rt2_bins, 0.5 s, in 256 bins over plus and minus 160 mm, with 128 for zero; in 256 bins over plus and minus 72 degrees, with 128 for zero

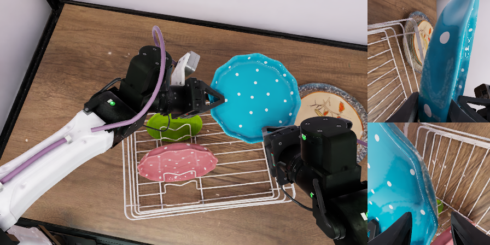R 322 -150 220, 57 29 -77, -66 -39 -64, 37. L 386 -29 223, 31 -85 -43, -4 -46 89, 19. Camera 151 1 758, 31 6 -95, 18 -98 0

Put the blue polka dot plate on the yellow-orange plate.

0 128 129 128 128 128 129 255 128 128 128 128 128 128 255
